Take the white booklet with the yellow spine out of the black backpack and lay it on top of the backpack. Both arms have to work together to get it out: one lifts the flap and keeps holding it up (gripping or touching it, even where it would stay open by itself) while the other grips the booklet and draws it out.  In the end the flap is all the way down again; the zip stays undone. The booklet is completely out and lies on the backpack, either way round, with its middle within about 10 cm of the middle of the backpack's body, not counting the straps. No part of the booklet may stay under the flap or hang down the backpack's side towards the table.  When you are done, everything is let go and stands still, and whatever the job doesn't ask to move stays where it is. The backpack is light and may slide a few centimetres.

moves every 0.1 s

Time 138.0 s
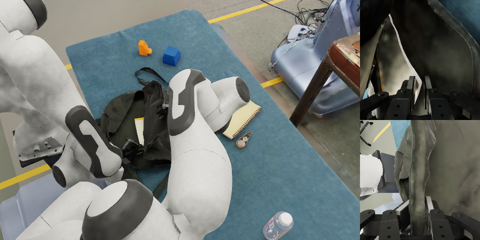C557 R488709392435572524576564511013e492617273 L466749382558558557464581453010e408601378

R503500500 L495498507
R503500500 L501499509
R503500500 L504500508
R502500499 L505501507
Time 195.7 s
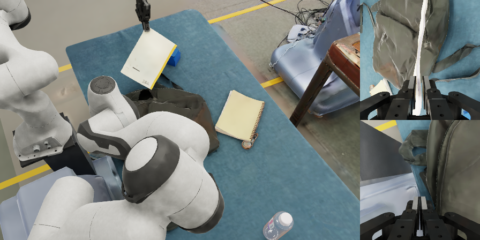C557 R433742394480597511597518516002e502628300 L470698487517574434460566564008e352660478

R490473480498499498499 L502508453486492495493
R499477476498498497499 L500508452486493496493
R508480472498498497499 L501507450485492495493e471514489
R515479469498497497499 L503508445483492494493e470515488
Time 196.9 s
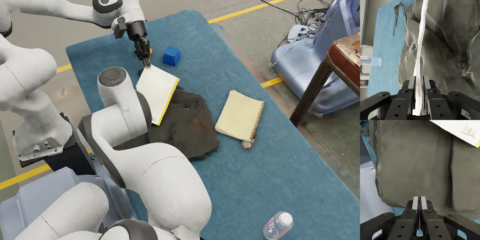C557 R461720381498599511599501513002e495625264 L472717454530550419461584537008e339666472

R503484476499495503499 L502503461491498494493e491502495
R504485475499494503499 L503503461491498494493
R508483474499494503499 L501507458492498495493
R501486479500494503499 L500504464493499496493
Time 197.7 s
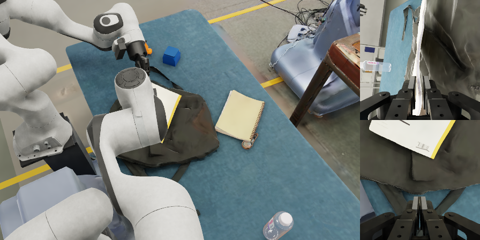C557 R480709371504599510599495512002e489631246 L472727440534539414466590527008e338669472

R506484484500494503499 L501506476495499497493
R506484485500493503499 L501507481495500497493e503499502
R506484487500493503499 L502508484496500497493e505498503
R503485489500493503499 L503509485496500498493
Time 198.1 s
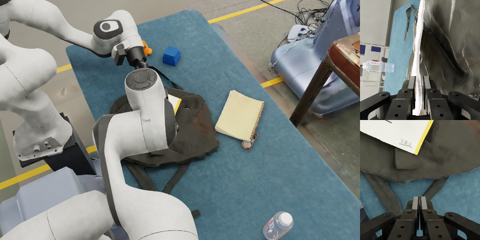C557 R489704366507599511599492512002e486634240 L472731437536535413467592523008e338670472

R495490493500493503499 L503506486
R486495497500493504499 L502508488497501499493
R480499500500493505499 L503509488497502498493
R477501502500493505499 L503511489496502497493e511499506
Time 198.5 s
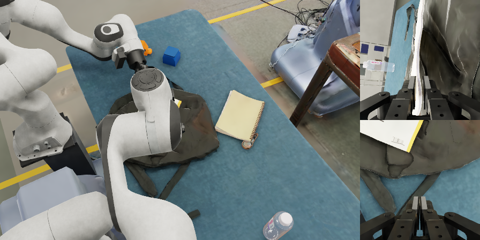C557 R493702364508599511599491511002e484635237 L472734437537532413468592521008e338671473

R476501502500493505499 L503510488497502497492e511498506
R476501502500493505499 L503509488497502498492
R476501502500493505499 L503508489497502498492
R479502502500494504499 L503508489497501498492
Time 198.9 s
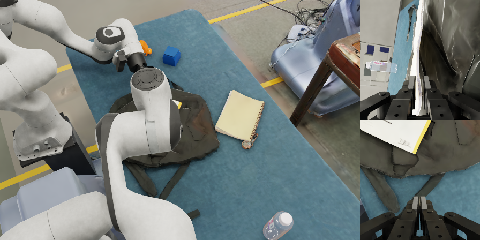C557 R491702364505599511599493515002e484635237 L472737437537528412470594517008e340671474

R484503502500496502499 L503509489496501498492e510500505
R489503502 L503508489497501498492e511499505
R493502502e504504501 L503505489498502498492
R497501502e503504500 L503502488
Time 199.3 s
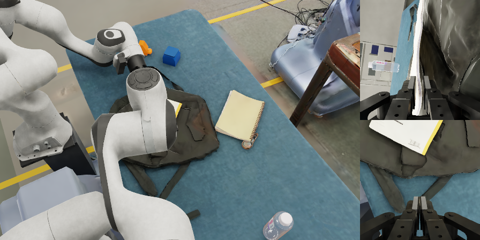C557 R487702364503599510598495518002e484635238 L472739437538526411471595515008e341672474

L503500488
L503500488
R502500501 L503500488
R502501501 L502500489
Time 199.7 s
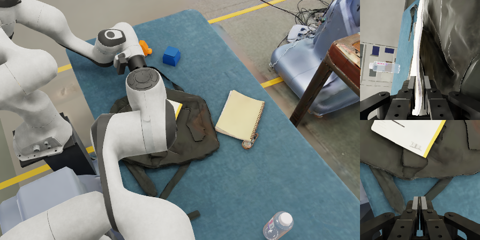C557 R487702365503599511598495518002e485636238 L473739436537525411472595515008e342672475

R502501500 L501501491
R502501500 L500501493
R502501500 L499501497
R502501500 L498500499
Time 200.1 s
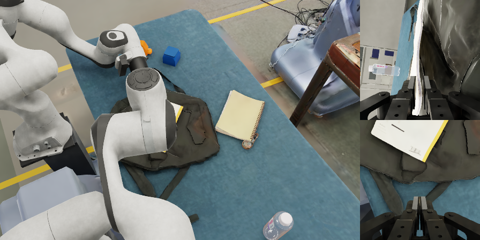C557 R487702365503599511598495518002e485636237 L473739434536525410472595515008e344672476

R502501500 L498500500
R502501500 L498500500
R502501500 L498499500
R502501500 L498499500
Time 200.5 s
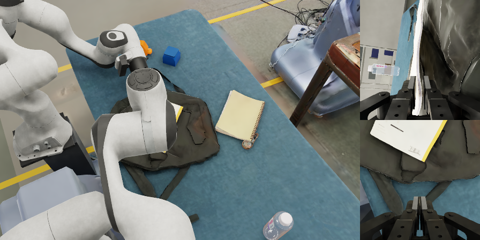C557 R487702365503599511598495517002e485636237 L473739434536525410472595516008e344671476

L498499500
L498499501
L498499501
hold
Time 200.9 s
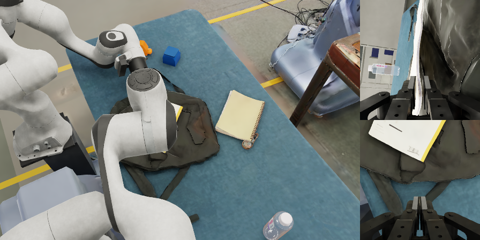C557 R487702365503599511598495517002e485636237 L473739434536525410472595515008e343671475

hold
hold
hold
hold
L500500501500500500514
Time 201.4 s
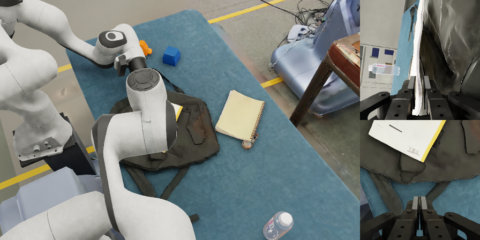C557 R487702365503599511598495517002e485636238 L473739434537525410472595515008e343671475

L500501501
L499501502500500500518
L499502504500500500510
L496501512500500500507e500495500
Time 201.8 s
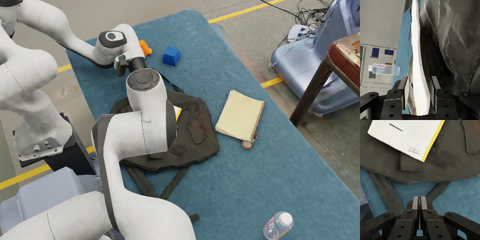C557 R487702365503599511598495517002e485636238 L473739434537525410472595515025e343671475

L493501520e499495499
L490500528499500501506
L489498534
L492487533499495504500
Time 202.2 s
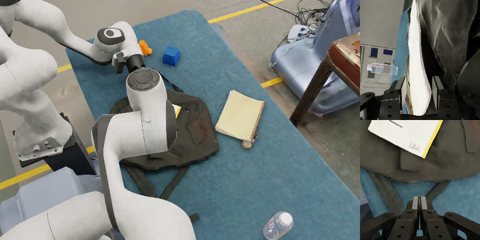C557 R487702365503599511598495517002e485636238 L470740439537526411471595515031e341669474

L497477530499491507500
L501464525499487511500
L503455521499484516500
L505449517500482518500
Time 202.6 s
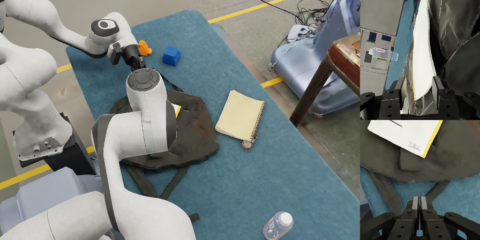C557 R487702365503599511598495517002e485636238 L469733448545529415461592511031e337663471

L505446513500481519500e479454476
L505445511500481519500e480454473
L505445510499480518500
L505459506498485513500
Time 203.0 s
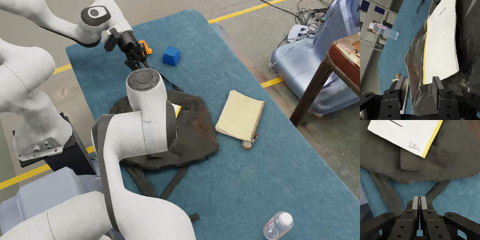C557 R487702365503599511598495517002e485636238 L469720452553539425445583504031e331651464

L504473502498491508500
L504485500498495504500
L507488499497496502500
L509486500497497500500
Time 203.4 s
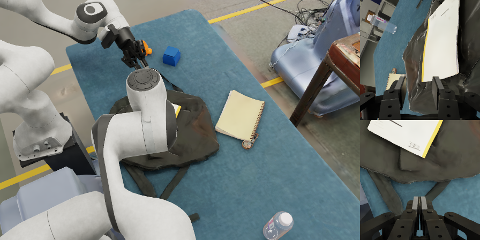C557 R487702365503599511598495517002e485636238 L468718452554542427440580502031e330645461

L509486500496497500500
L508487500497498499500
L507490500
L505493500
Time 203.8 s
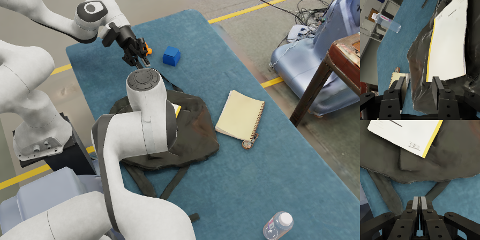C557 R487702365503599511598495517002e485636238 L469715452555541427439580499031e330645461

L503496500
L502497500
L502498500
L502498500
hold
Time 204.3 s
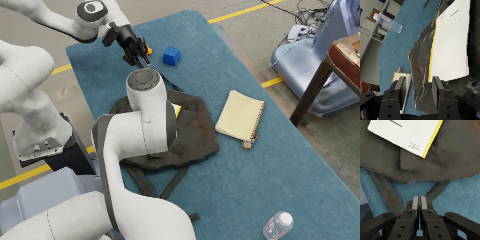C557 R487702365503599511598495517002e485636238 L470714452555540427440580499031e330646461

hold
hold
L499501502
L499502502
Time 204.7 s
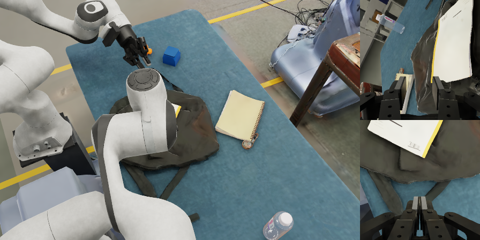C557 R487702365503599511598495517002e485636238 L470714452556539427441581498031e330647461

L499502502
L498502502
L498502501
L498502501
L498502500
L498502500
L499502500
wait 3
R513500505501497499499 L506500499501497504500
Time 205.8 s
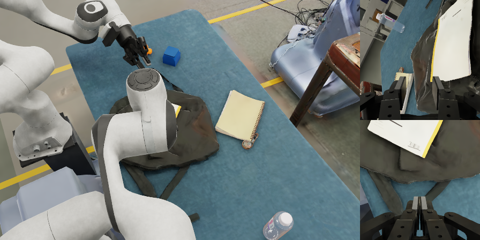C557 R487702365504599511598494517002e485636238 L470714453556539427441580498031e330647461

R526500510503493497499 L513500497501493507500
R538501515504489496499 L520500496501490510494
R545501518506486496499 L525499493502488512494
R547501520506485496499 L526500490502488514494
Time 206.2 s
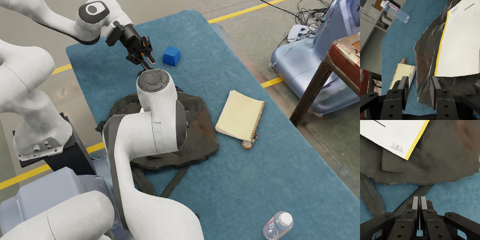C557 R498703368508599514596489525002e487637239 L476713453561542432436576490026e332646462

R547500521507484496499 L525501490503488515495
R547499521507484496499 L524503491503488516500
R547499522507484496499e511504508 L523504492503487517500
R548499522507484495499e511504509 L522504493503487517495
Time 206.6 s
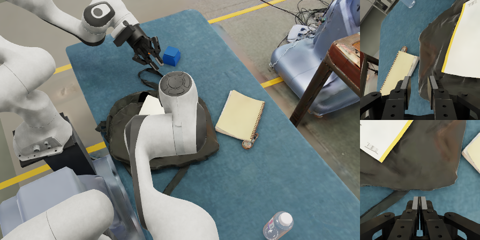C557 R511704373510597521592483536002e491640240 L484712451563548439430568481021e338639464

R549499522507484494499 L522505493503487517500
R550498521506484494499 L522505493504487517500
R550498521506484494499 L522506493504487517500
R551498522507484494499 L522506494504486517500e544454486
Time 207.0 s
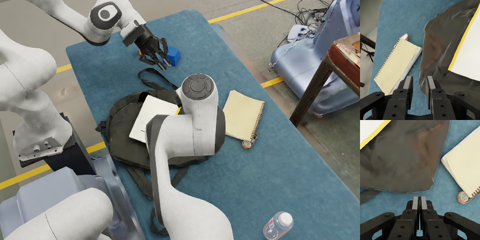C557 R525705378512596527585476547002e494642243 L492711450564556447424559471017e347630463

R550498523507484494499 L521506494504486517500e545455484
R550499523508485494499 L522506495504486516492
R550501524508485494499 L522505495504486516492
R550501524508485494499 L522505497504486516492
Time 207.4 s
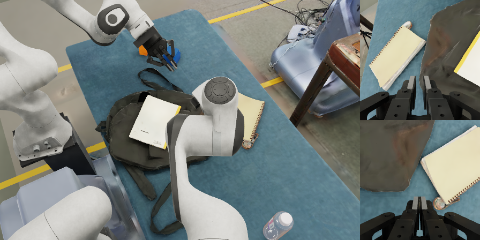C557 R538707384513593533577469556002e499647247 L498711448562564455422548461009e358622461

R550503524508485494499 L524505498504486516495
R550504525508486494499 L525505499505486516495
R550504525508486494499e517518519 L525505499505486516495
R550505526508487494499e517519521 L525506499505486516495
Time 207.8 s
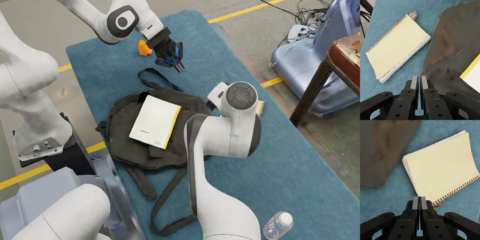C557 R549712390511591539568464564002e505653252 L506711446558571461422537451004e370614456

R551506526508487493499 L525508500505485516500
R551506526507488493499 L525509501506485515500
R551507526508488493499 L526510502506485515500
R552507526508488493499 L526510501506485515500
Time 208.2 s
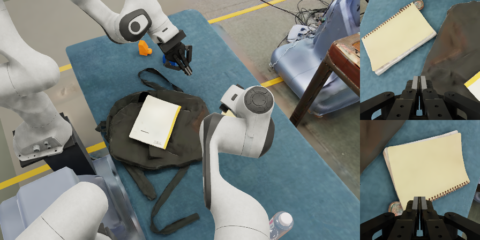C557 R560718397510589544559459570002e509659259 L513714444552579468424526441001e384607448

R553506526508489492499 L527509501506485514500
R555506526509489492499e513517528 L527508499506485514499
R556505526509489492499e512515530 L527507498505486514499
R557503525509489492499 L526505497504486513499
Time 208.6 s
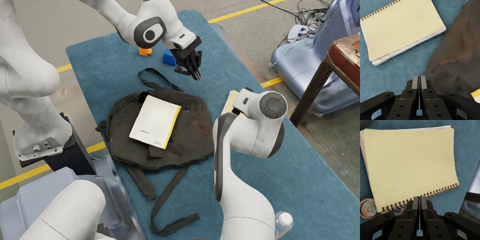C557 R571726404509587549550454573002e513666268 L521719442544586476430517431001e399604439

R557501524508489493499 L526504496504487513499
R557498524509489493499 L526505496504487512499
R557497524510490493499e508510537 L526506496503487512499
R547491518509493494499e505500528 L519502498503491508499
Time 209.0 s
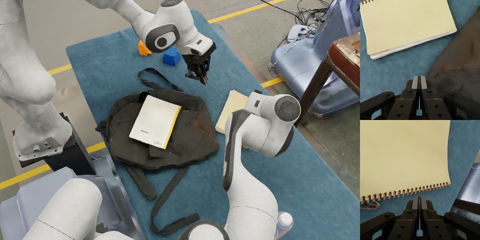C557 R581734412506585553540449576002e516673277 L528722440535592483438510422001e409605433

R538484509507496495499 L523503496502490508499
R530475502506499495499 L525506495501489509499
R524469499505499495499 L527509495501489510499e525518510
R522468497505500495499e499477499 L525507494500492506499e519518515
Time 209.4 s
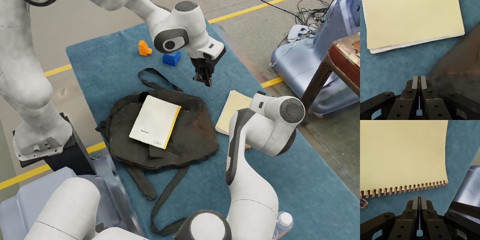C557 R584736414505583555538448576002e517673282 L532724439527596489446506416001e415607431

R522469496505500495499e499475499 L525506494499493505499
R520473494503500495499 L522506496498494504499
R514481492500500496499 L520504496499494504499
R506490494 L520502495500495503499e513516514
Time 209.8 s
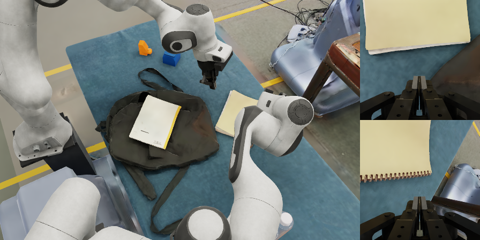C557 R590728413508581558536443574002e516669282 L536727439522597490452502413001e420612435

R500498497 L519501494500496503499e511516515
R496504500e499491501 L518500494500496503499
R494506502e500494502 L518500494498496502499
R494505503 L517499495499496502499e508516515
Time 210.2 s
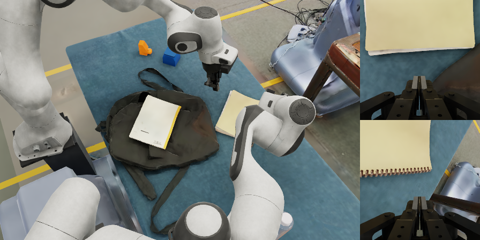C557 R590729413509581558536443574002e516666282 L539729438518598492455501410001e422615438

R494502502 L514498495e506512512
R496498502 L512496494
R498497500 L510495495
R499497499 L507494497
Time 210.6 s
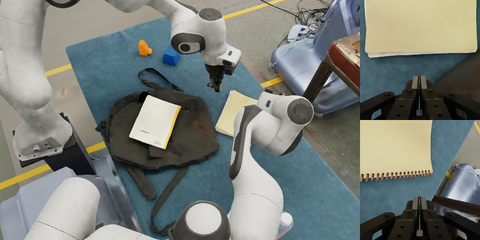C557 R589729413508581558536443574002e516666282 L541730437517598492457500410001e424617440

R500498499 L506493497
L505494497
L504496498
L502499498
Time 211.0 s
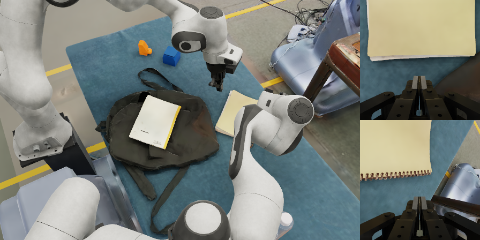C557 R589728413508581558536443574002e516665282 L542728437518598492457500410001e424618440

hold
hold
hold
hold
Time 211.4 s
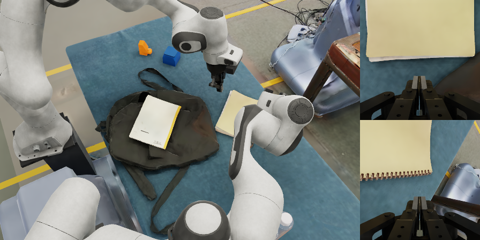C557 R589728413508581558536443574002e516665282 L542728436518598491457500410001e424618441

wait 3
R500509501 L500508500
R499517501 L500516499
R499530501 L501530498
R499540503 L501542497e511526520
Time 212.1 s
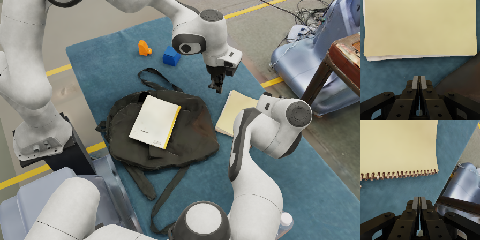C557 R589733412508582557536444575002e516666282 L542732437517598492457500410001e425620442

R500547505 L503550497e514532523
R500548508 L504552495
R502537510e502521513 L505538495497500498499
R504532510e502519514 L506531497497500498499
